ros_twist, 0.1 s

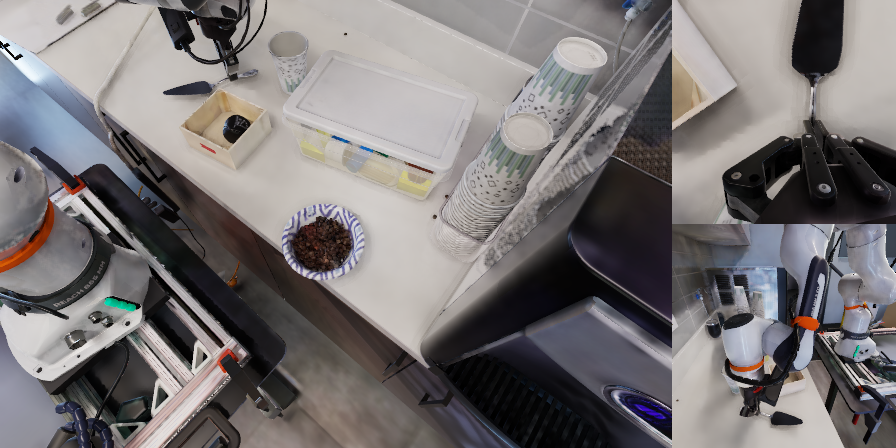R 481 271 22, -3 1 -100, 36 93 0, 8. Camera 128 -406 636, 33 32 -89, 68 -73 -1

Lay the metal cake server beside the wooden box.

twist: {linear: {x: 0.002, y: 0.000, z: 0.006}, angular: {x: 0.04, y: 0.03, z: 0.04}}
gripper: {position: 0.026}
